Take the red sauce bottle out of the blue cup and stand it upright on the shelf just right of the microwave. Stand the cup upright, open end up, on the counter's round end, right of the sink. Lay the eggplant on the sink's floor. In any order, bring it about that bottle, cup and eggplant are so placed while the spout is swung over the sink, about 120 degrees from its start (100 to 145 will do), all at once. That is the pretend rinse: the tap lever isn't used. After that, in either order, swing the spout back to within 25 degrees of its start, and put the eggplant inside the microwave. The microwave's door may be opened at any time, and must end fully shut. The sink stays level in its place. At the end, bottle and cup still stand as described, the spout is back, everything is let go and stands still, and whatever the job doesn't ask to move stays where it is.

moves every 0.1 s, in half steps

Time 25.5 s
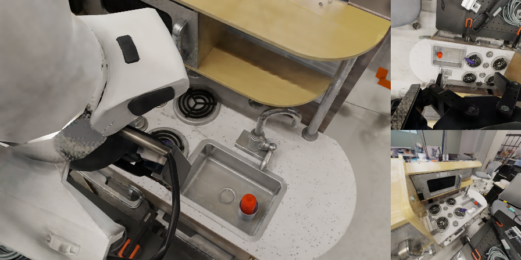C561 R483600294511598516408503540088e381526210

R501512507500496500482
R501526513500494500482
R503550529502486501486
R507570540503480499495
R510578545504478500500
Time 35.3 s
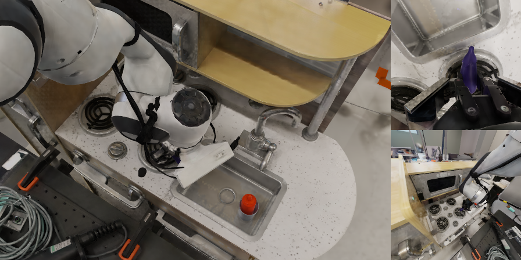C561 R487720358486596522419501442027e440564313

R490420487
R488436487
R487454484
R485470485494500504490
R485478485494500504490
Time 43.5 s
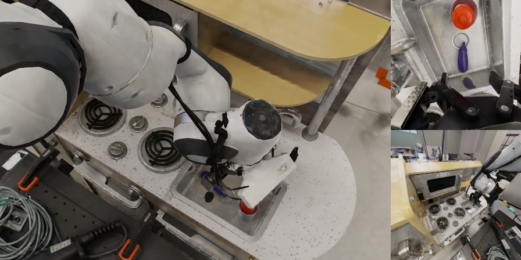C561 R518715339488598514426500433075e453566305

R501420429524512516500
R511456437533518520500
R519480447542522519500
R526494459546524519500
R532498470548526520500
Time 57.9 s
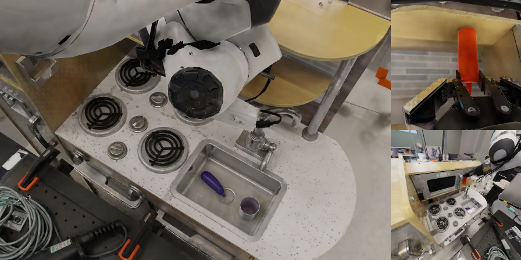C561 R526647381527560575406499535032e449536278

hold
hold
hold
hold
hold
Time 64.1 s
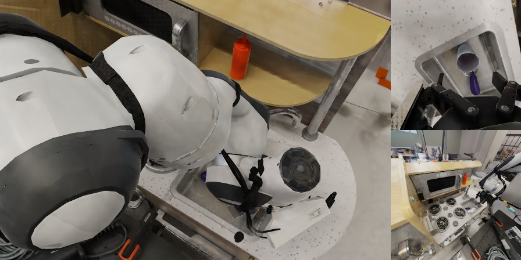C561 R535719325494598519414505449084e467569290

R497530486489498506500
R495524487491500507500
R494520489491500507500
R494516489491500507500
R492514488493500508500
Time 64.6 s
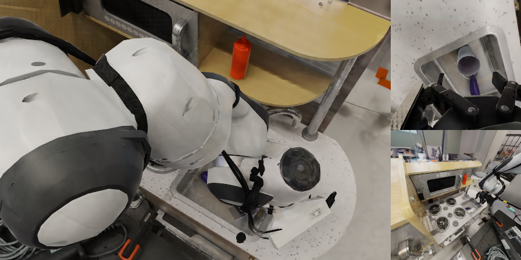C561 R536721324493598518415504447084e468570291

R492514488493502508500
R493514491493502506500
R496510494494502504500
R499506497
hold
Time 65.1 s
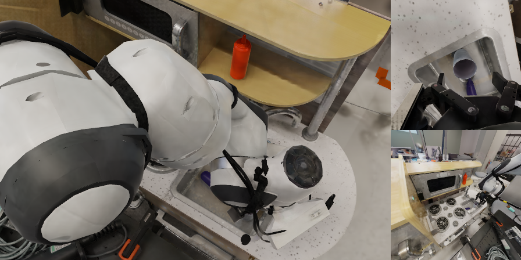C561 R535723323490599514415499448084e468572292

hold
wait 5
R497502501
R497506501
R499518502
R498528504
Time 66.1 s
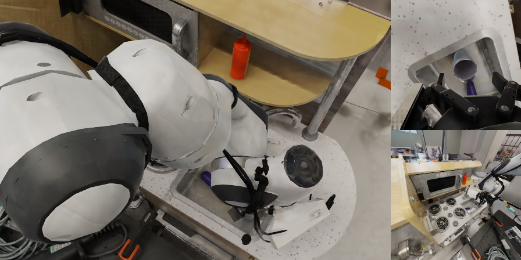C561 R535723323490599514415499448084e468573292

R500540506
R501546507
R503540510
R504536512
R505530513
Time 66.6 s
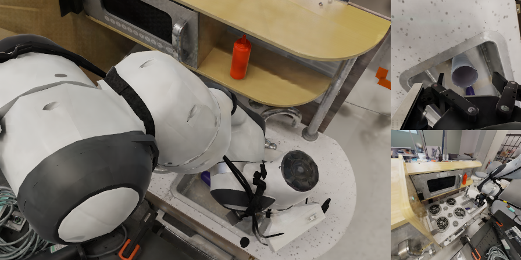C561 R534729322489599513415497447084e469577293

R505528513
R505526513
R505522513
R505522513505502498500
R505522513505502498500
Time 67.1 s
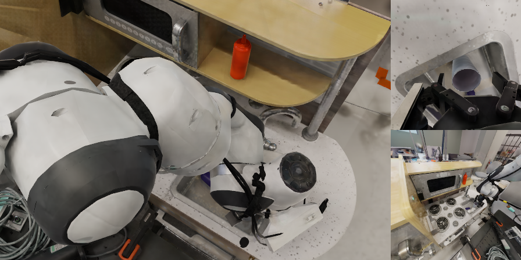C561 R534733323489599512416497447084e469580293

R506518511505504498500
R507514509503504497500
R507510509504504495500
R505508509506504496500
R505506509506502496500
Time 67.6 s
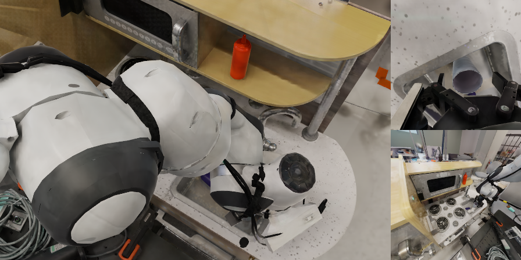C561 R534734323489599513415497447084e469582293

R505506509506502496500
R506506507
R505504504
R504502502
hold
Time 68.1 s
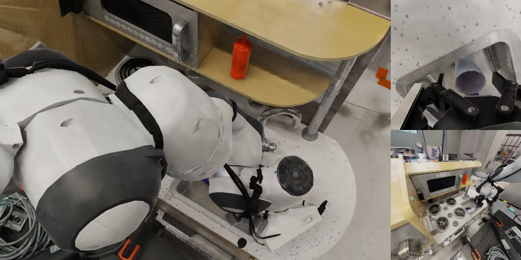C561 R535735324490598514414499448084e470582292

hold
R499500502500498500460
R499500502500500500460
R498500499500500500460
R498500499500500500460
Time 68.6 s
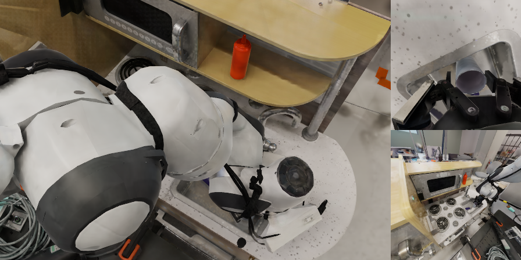C561 R535735324491598515415500448057e470582292

R498500499498500499460
R498500499498500499460
R498500499497500501460
R498500499497500501460
R498500499497500501460
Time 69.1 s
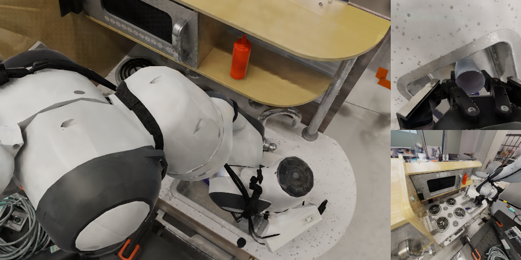C561 R535735324491598515415500448049e470582292

hold
hold
hold
R500500496
R497492497
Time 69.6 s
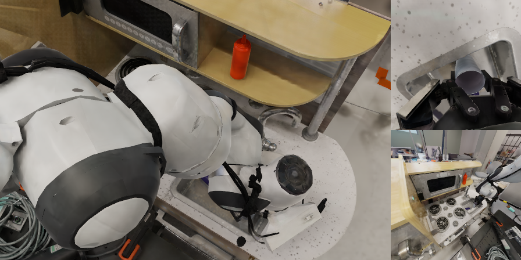C561 R535735325491598515415500447049e470582293

R494484498
R487462501
R477440504
R472412504
R470390500
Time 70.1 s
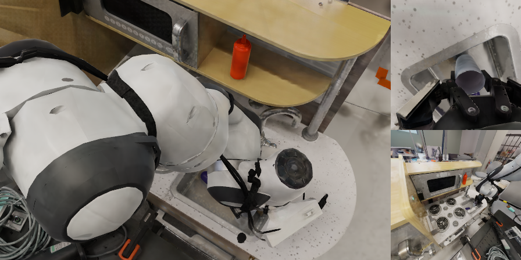C561 R535730326492599514415501447049e468579294

R476374496
R480370490
R507386479500504504490
R528408468500506504490
R522440468500504504490e502458468
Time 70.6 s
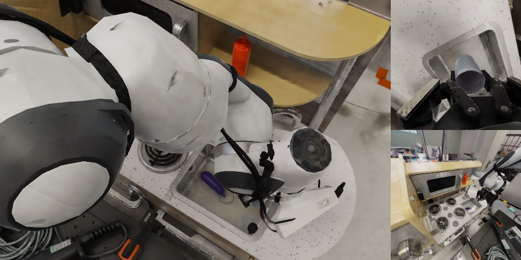C561 R539712325493599515414502449049e465567292

R536466465500506506490
R552484469500506506490
R571490469500508504490
R588496469500508504490
R595502468499508502490
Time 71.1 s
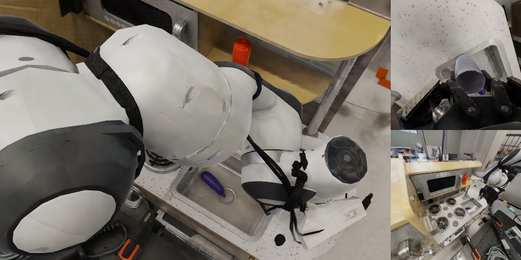C561 R549709319492599515412501453049e468568288

R596508470499508502490
R573510480
R563516485
R555518488498504504490
R553516487
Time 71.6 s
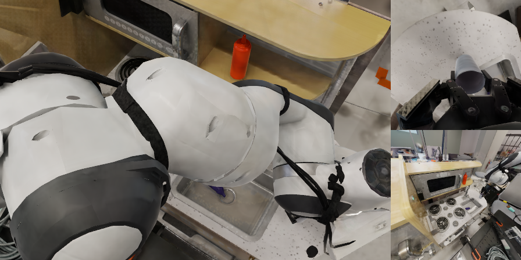C561 R562710316493599515410500456049e473576286

R548514487
R537518489
R525522491
R518522494
R513522495
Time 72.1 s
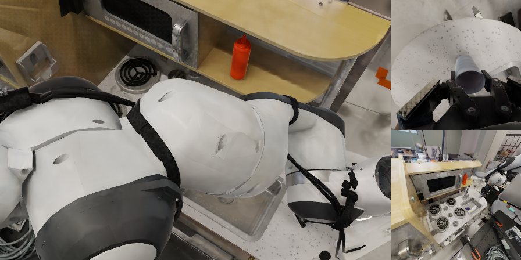C561 R566714315493599515410500456049e475583284

R510516496
R509516493
R509514493
R507510492
R507506494
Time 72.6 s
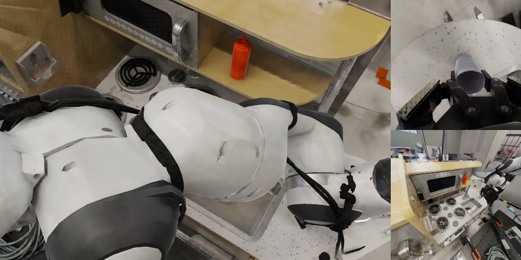C561 R567717315493599515410500456049e475586284

R507502494
R506498496
R504496495
R505496493
R504498495
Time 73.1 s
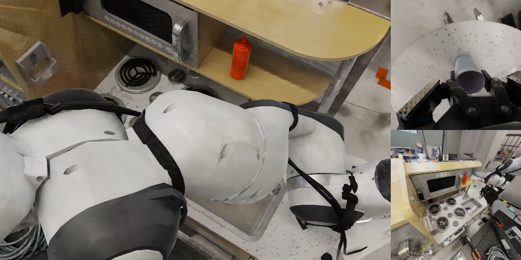C561 R568717314492599514410499456049e476587284

hold
hold
R498502504
R496500505
R497500503
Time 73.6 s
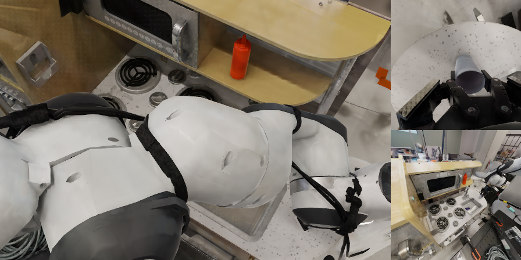C561 R568717314492598515410499456049e476587283

hold
hold
hold
R501498498500502500539
R501498498500502500539
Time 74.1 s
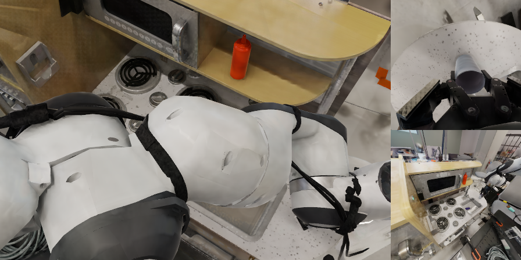C561 R568717314491598515410499457052e476587283

R501498498500502500539
R501498498501500498531
R501498498501500498523
R501498498501500498514
R501498498501500498505
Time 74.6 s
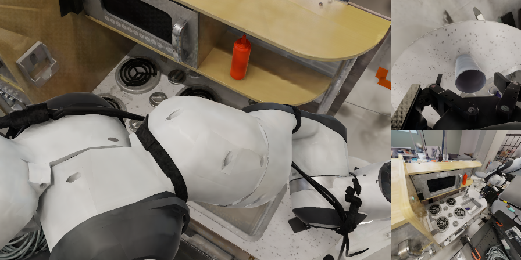C561 R568717314491598515410499457088e476587283

hold
hold
hold
hold
R496500500
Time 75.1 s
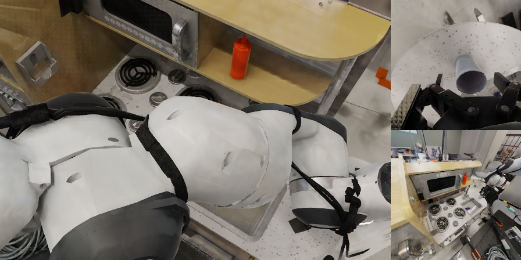C561 R568717314492599515410500457088e476587283

R496498500
R495498502
R497492503
R498486506
R498474506
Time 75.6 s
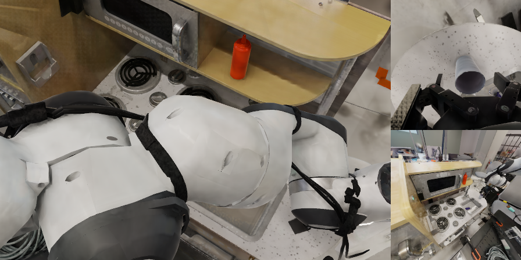C561 R568716313493599515409500457088e476586283

R496464505
R495450507506502502500
R493438508508504506500
R489422515518510509500
R485408522529516514500
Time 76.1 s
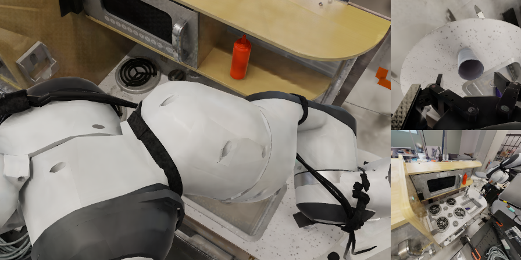C561 R569707315493598520408501461088e476580282

R480410539538520518500
R478418554544520520500
R476444574544514520466
R476468590544508518466
R478488584537504515470
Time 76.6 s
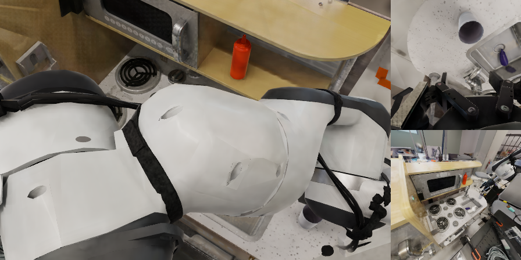C561 R566695327488589544404501472070e476573276

R484502586536504513480
R491508589536504513489
R498512588537502511500
R503514592537502511500
R507516594537502511500
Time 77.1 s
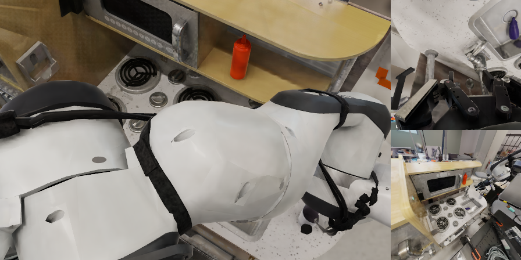C561 R562694343484578561403500475054e478576275

R510514582533502509500
R509514577527502507500
R508512570524500505500
R508510564520500504500
R508510555514500502500
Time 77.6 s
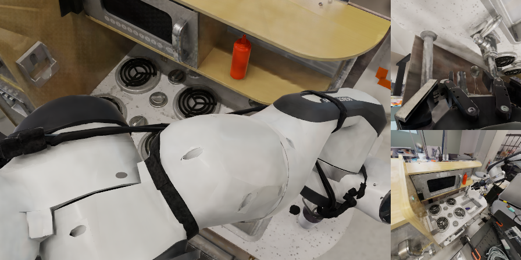C561 R560695357483569571403499477054e479583275

R508510544510498502500
R508510538508498501500
R508510533
R508512529
R508512523
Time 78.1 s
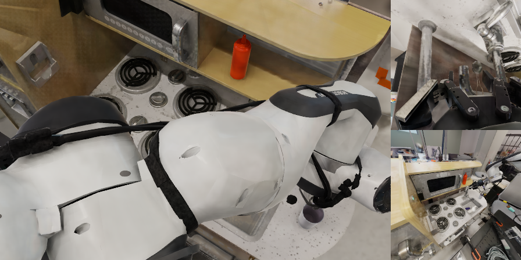C561 R559695363482567572403500476054e479586277

R509512521
R509512521
R508512523
R508512518
R509514515
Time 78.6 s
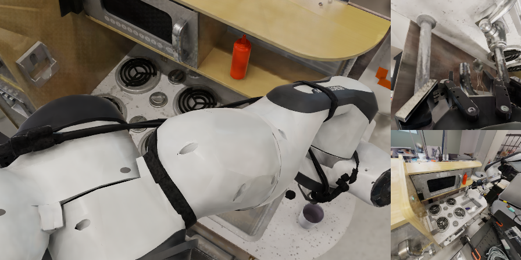C561 R559694365482566573403501475054e478587278

R511514509
R512514507
R513514505
R512512507
R510510506
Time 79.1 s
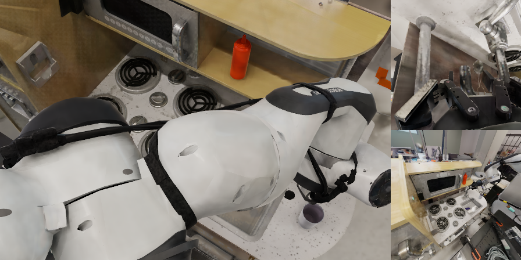C561 R559696366482566573403500476054e478589278

R510502506
R511494505
R510490502
R506490500
R502496496
